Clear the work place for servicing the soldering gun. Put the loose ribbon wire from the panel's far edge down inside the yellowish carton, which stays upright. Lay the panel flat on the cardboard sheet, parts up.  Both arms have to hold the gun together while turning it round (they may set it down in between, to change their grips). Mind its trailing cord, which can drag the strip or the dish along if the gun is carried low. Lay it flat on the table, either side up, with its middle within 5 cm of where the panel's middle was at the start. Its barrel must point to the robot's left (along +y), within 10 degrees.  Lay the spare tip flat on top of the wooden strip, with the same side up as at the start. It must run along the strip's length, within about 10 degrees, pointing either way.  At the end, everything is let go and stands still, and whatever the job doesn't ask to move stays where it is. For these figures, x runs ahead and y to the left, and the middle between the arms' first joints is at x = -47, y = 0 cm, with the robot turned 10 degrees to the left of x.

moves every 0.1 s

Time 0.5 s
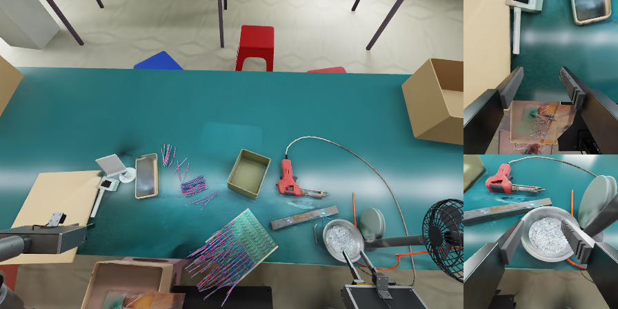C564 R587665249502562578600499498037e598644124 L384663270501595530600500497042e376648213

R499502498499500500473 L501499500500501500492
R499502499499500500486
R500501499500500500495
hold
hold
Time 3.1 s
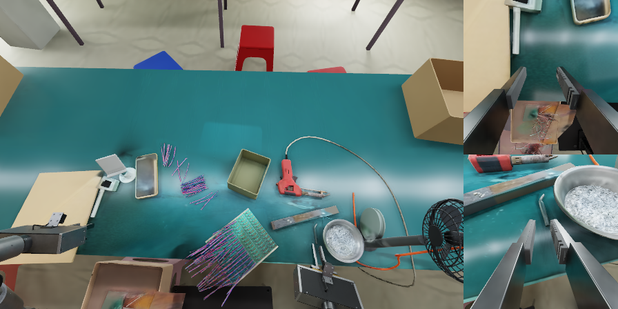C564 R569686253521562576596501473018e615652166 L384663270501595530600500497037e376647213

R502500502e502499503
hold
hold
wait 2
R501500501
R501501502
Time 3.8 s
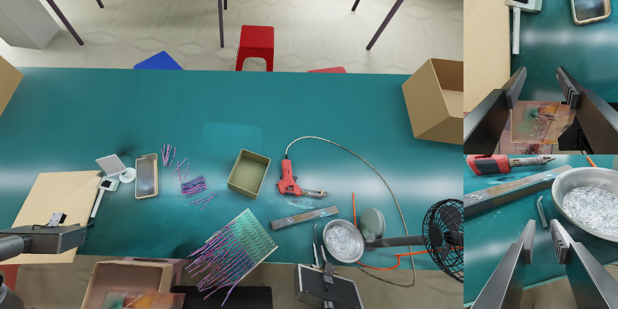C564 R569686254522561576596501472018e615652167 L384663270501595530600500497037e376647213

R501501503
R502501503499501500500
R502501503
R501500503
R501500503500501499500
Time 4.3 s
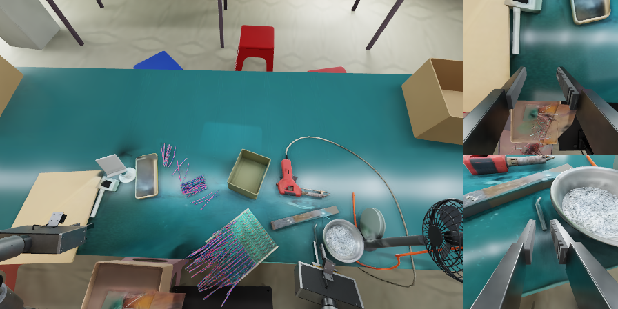C564 R570686255523562576596501471018e615652168 L384663270501595530600500497037e376647213

R502501503
R501501503
R501501502
R501501503
R502501503500501500500
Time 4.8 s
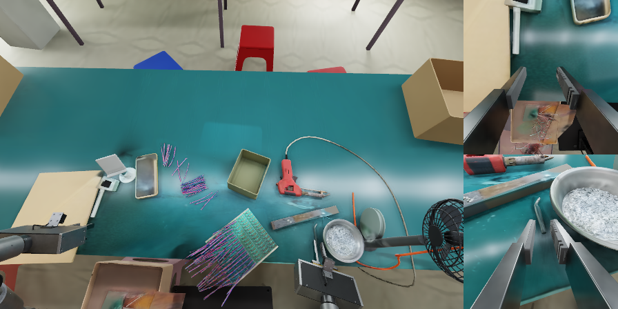C564 R571687256524561575595500470018e614652169 L384663270501595530600500497037e376647213

R502500503
R502501503
R501501503
R500501502
R501502501
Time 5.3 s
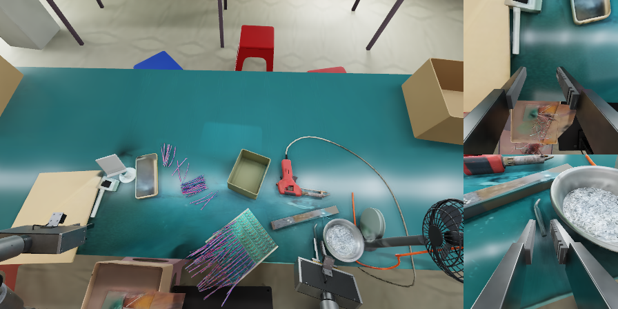C564 R571688257524562575595500470017e614652169 L384663270501595530600500497037e376647213

R501503501
R501504501500501500500
R500503501
R500502500
R500503500
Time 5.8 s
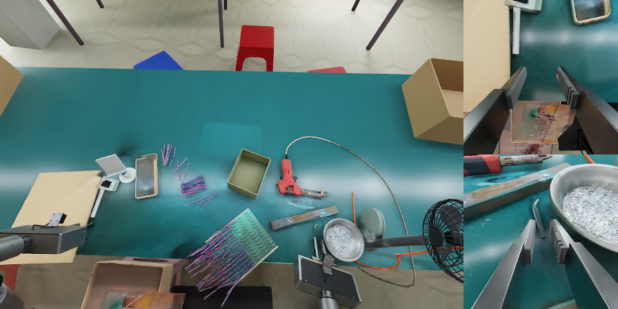C564 R572689258525561575595500468017e614652169 L384663270501595530600500497037e376647213

R500504500
R500503500
R500503500
R500503500
R500503500
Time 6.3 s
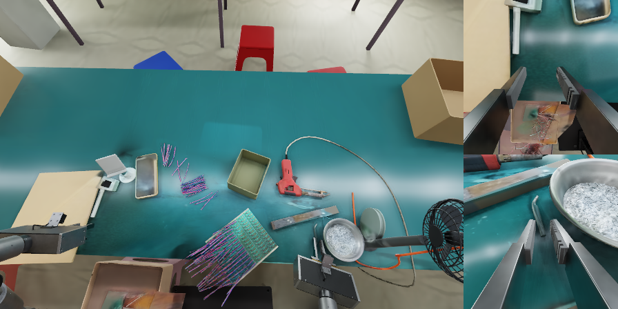C564 R572690258525561575595500468017e614652169 L384663270501595530600500497037e376647213

R500500500
R500500500
hold
R500500500
R500499499
R500498498
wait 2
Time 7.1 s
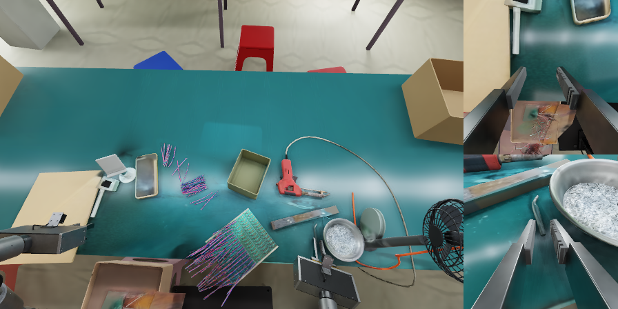C564 R572690258525561575595500468017e614652169 L384663270501595530600500497037e376647213

R500500500500500500483
R500500500500500500483
R500500501500500500493
R500500501500500500495
R500500500500500500495
R499500500500500500495
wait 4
R493490499
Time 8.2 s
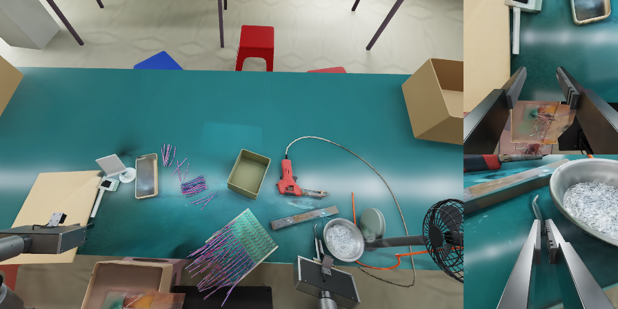C564 R571689257525561575595500468006e613653170 L384663270501595530600500497037e376647213

R485480498
R484472501500504500495
R487467504500508500495
R488472508501513501495
R490480510501517501495
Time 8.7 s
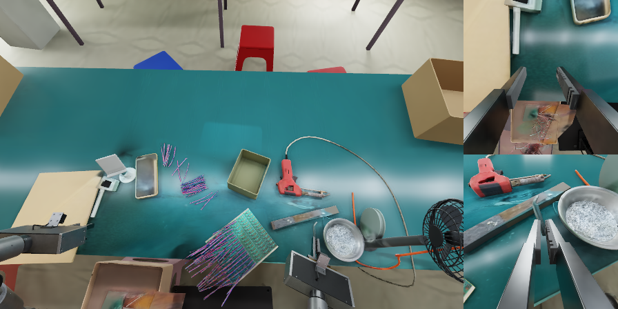C564 R565676259536561570589500455006e595658180 L384663270501595530600500497037e376647213

R490483510500518501495
R491482510500518501495
R491482510500518500495
R491482510500518500495
R490482510501519501495
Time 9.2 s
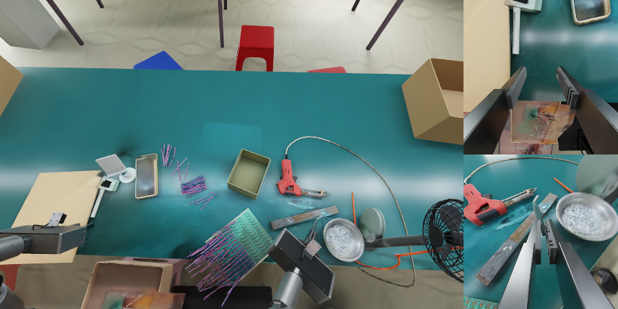C564 R562668264557562554569499427006e569656196 L384663270501595530600500497037e376647213

R491482510501519500495
R491482510500518500495
R491482510500518500495
R494489506500510500495
R497496502
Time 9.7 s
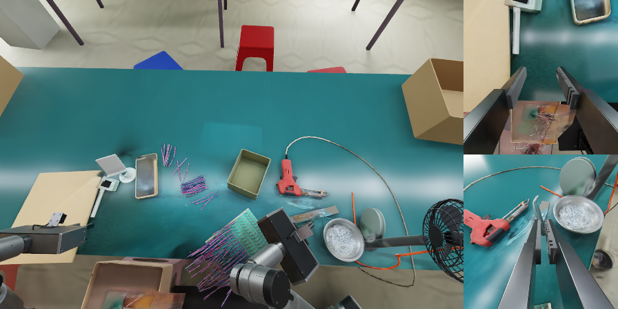C564 R558660269569562538548500412006e554647209 L384663270501595530600500497037e376647213

hold
hold
R500501501500501500495e499500500
R499503504501503501495e497498502
R499506508501506501495e494495504
R499509511500508500495e490492506
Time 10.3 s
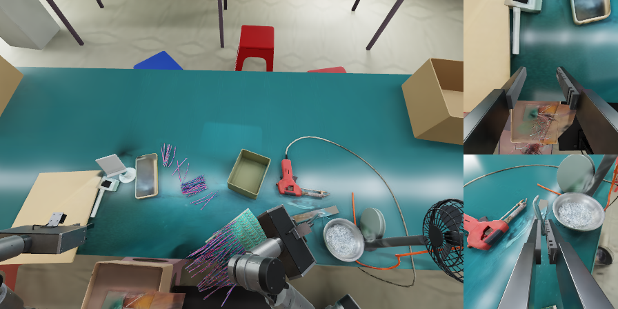C564 R558662270572562533541500409006e552646210 L384663270501595530600500497037e376647213

R498512512500509500495e488490508
R496515512501510501495e486489508
R496518511500511501495e485487508
R495519508500511500495e484486509
R495520505500510500495e484485508
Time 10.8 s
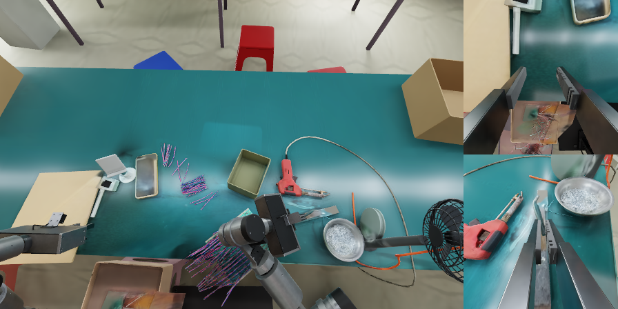C564 R557672275576562519523501403006e545639214 L384663270501595530600500497037e376647213

R494521502499509500495e485486507
R494520499499508500495e485486506
R494517497499507500495e487487505
R495515496499506499495e489489504
R496511496500504499495e492492503
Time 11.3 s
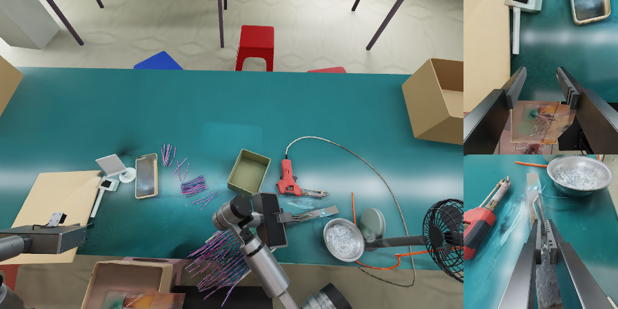C564 R554681274578562507509500400006e538633217 L384663270501595530600500497037e376647213

R497507497e496496501
R498503499e498498500
hold
hold
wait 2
R500501501
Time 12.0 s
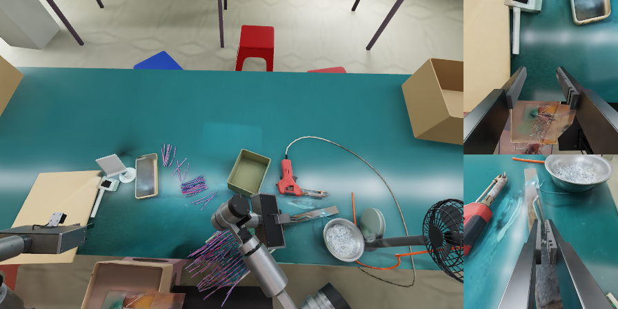C564 R554682274578562507509500400006e538632217 L384663270501595530600500497037e376647213

R499502502
R498502502500499500495
R499503501
R500503500
R500503500
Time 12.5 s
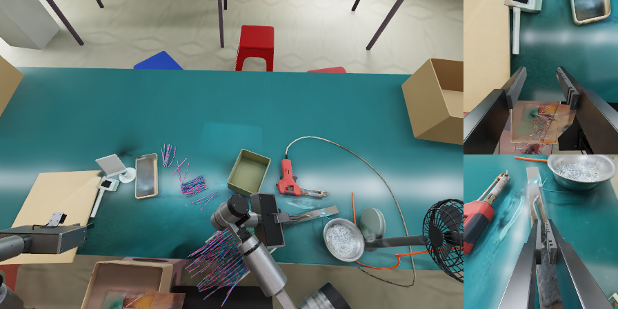C564 R553683275578562508509500400006e537632217 L384663270501595530600500497037e376647213

R500504500
R500504500
R500503500
R500503500
R500503500
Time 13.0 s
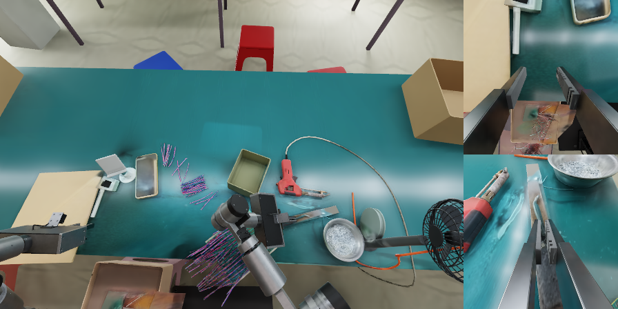C564 R553685275578561508509501400006e537632217 L384663270501595530600500497037e376647213

R499503500
R500504500
R500500500
R500500500
R501501499
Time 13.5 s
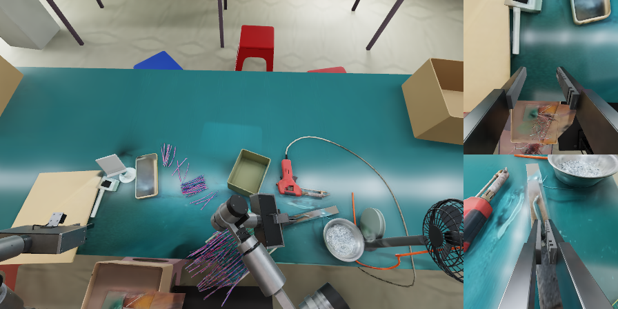C564 R553685275579561508509501400006e537632217 L384663270501595530600500497037e376647213

R500499500
R500498500
hold
hold
R500501500500500500514
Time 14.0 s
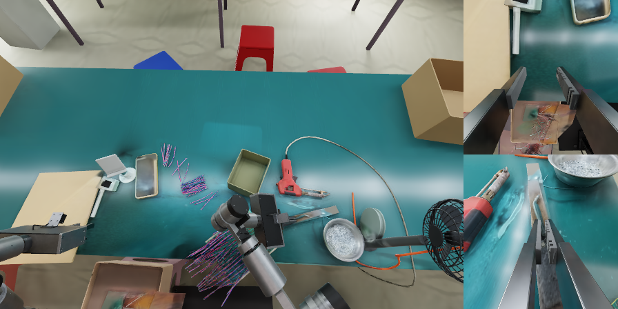C564 R553685275578562508510501400008e537632217 L384663270501595530600500497037e376647213

R500500500500500500511
R500500500500500500506
hold
hold
hold
R500492500
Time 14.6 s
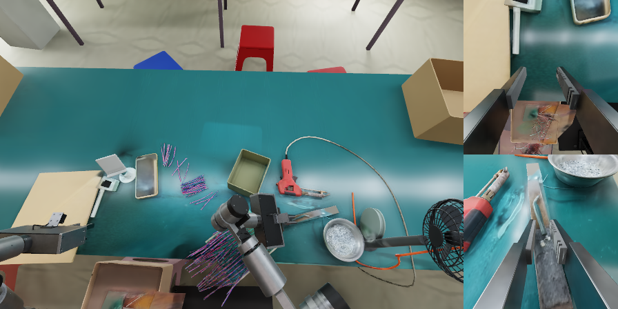C564 R553684275578562508510501400017e537632217 L384663270501595530600500497037e376647213

R500483500
R500474500
R500467500
R500465500
R500465500
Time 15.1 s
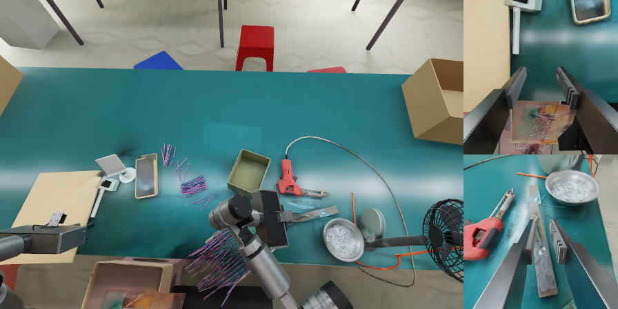C564 R553670274578562508510500400017e538631218 L384663270501595530600500497037e376647213

R500479500
R500494501
hold
hold
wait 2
R498502500499499501500e499500500
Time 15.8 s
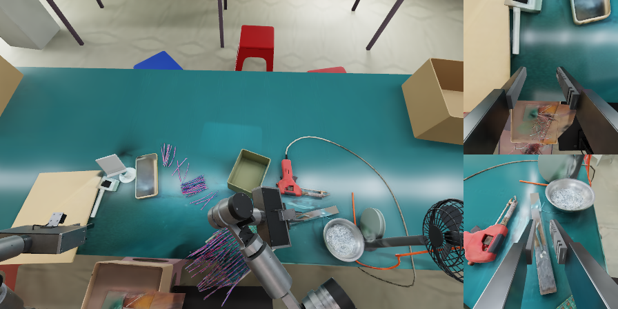C564 R553666274578562508510500400017e538630219 L384663270501595530600500497037e376647213

R491507500497498505500e496499498
R481514500494496511500e493497497
R471519500491494517500e491497495
R462523500490492521500e489496494
R455524499490491523500e487496492
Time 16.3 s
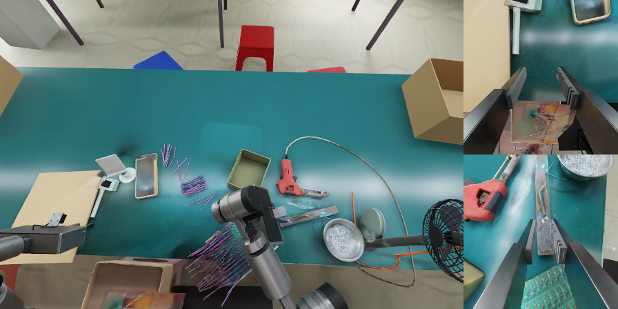C564 R539675275558582505521491403017e534628217 L384663270501595530600500497037e376647213

R450523497490491526500e487495492
R447521496491491527500e487495491
R446518496492491527500e487495491
R446514495493493526500e488494492
R450510495495495525500e490495493
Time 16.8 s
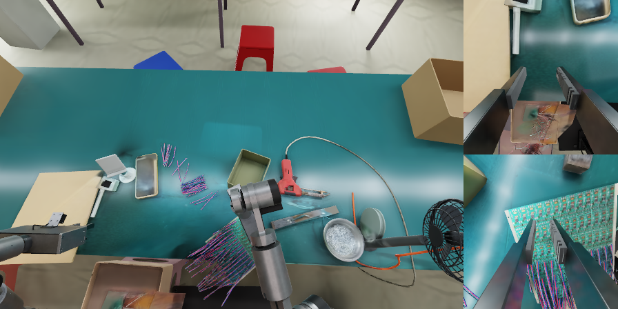C564 R512684273512599498541493409017e528625214 L384663270501595530600500497037e376647213

R456507496496496522500e491496493
R465505497497497518500e493496495
R474502498498498513500e495497496
R485501499499499507500e497499497
R494500499e499500498
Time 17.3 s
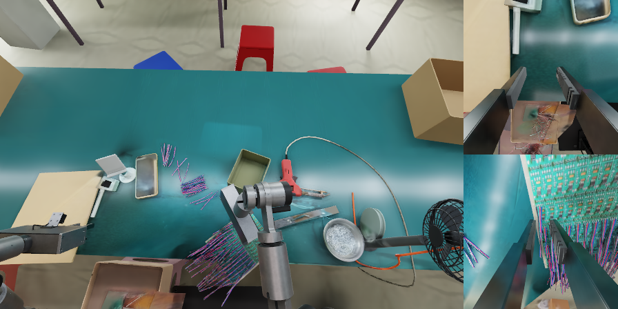C564 R498686272488599494545500411017e525624212 L384663270501595530600500497037e376647213

hold
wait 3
R501501501
R501502502
R501502501
R502502501
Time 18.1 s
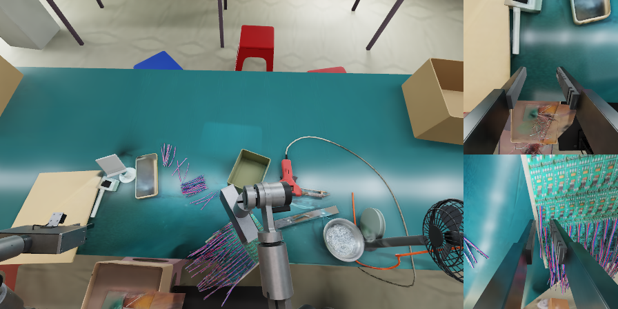C564 R498687272488599494546500411017e525624212 L384663270501595530600500497037e376647213

R502502502e508507503
R502502502e510508503
R503503502
R502502501501501501500
R501502500
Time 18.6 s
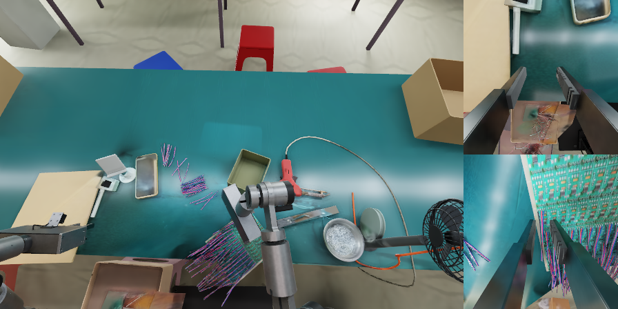C564 R499688273487599495545501411017e528626213 L384663270501595530600500497037e376647213

R500504500
R500504500e506503504
R500503500e507504504
R501503500
R500503500
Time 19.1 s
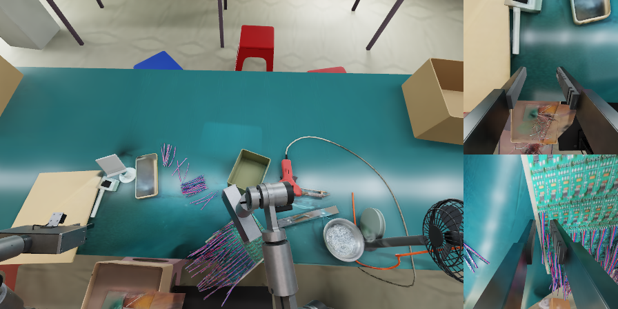C564 R499689273487599495545502411017e530628213 L384663270501595530600500497037e376647213

R500503500
R500503500
R500504500
R500503500e506502504
R500503500e506503504
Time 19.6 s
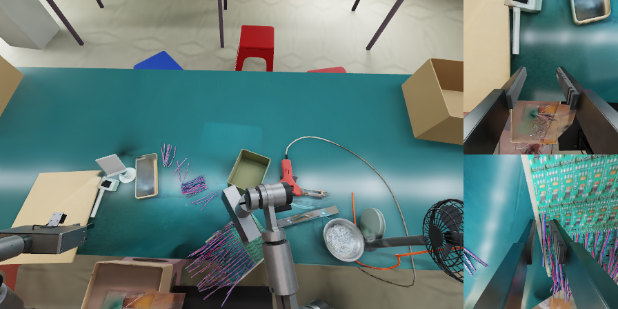C564 R498691273486599495545502411017e531629213 L384663270501595530600500497037e376647213

R501504500
R500500500
R500500500
R500500500
R501499500
R501498500
hold
R500500500500500500484
R500500499500500500484
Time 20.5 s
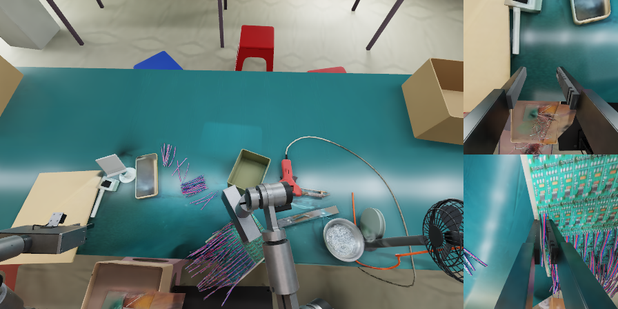C564 R498691273486599495545502411007e531629213 L384663270501595530600500497037e376647213

R500500500500500500493
R500500500500500500495
R500500500500500500495
R500500500500500500495
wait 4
R500488500
R500475501
R498461507
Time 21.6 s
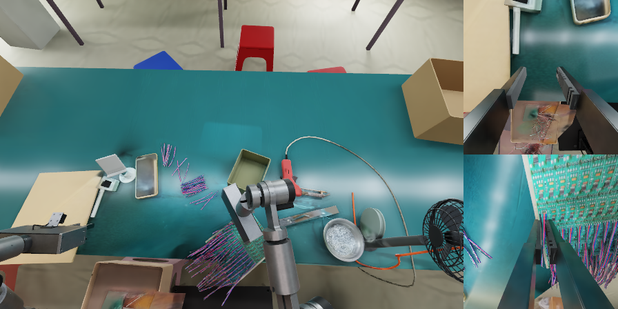C564 R499684274487599495545501411006e531626215 L384663270501595530600500497037e376647213

R497452513
R497448516
R497447516
R498469510
R499491503
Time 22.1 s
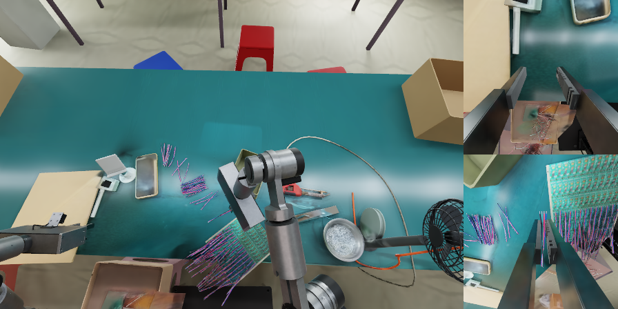C564 R497663280487599496545502411006e531614225 L384663270501595530600500497037e376647213

hold
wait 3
R504502512503498501495e504501503
R513504541511494504495e515502510
R526504572519490506495e526504517
R537500586523489505495e533503520
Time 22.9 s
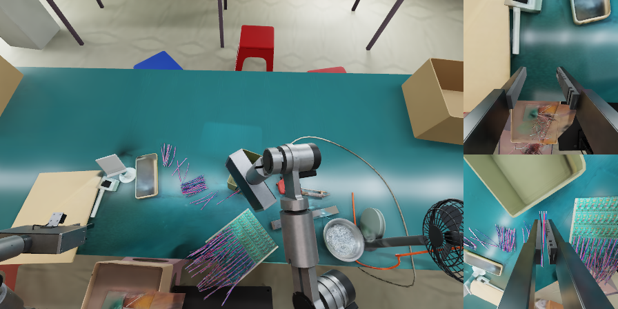C564 R505664300481597513555521419006e537615229 L384663270501595530600500497037e376647213

R539496579522490502495e531502517
R529495553515494501495e521501511
R513497521506498500495e509501504
R503499504
hold
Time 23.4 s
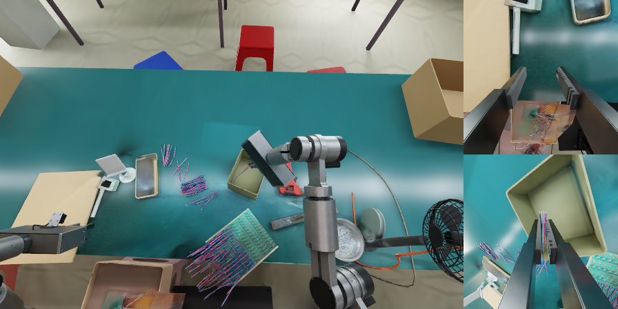C564 R515663318478594528560535428006e545615233 L384663270501595530600500497037e376647213

hold
hold
R500514503e501505498
R501545508501500501495e505513495
R502568508e507520492
R503558504e507515493
